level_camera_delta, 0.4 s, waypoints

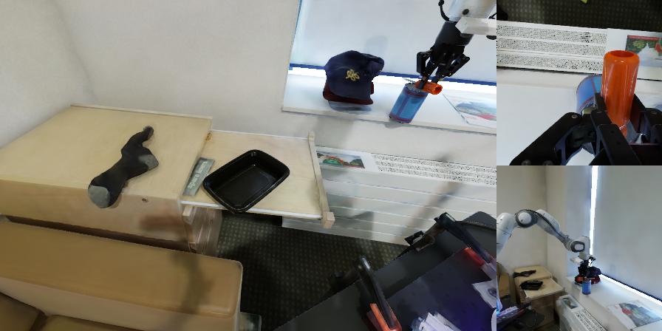R 563 230 663, -1 100 -5, -100 -1 8, 29. Camera 406, 3 66 75, 100 -5 0

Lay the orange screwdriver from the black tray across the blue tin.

R502502498502500499471
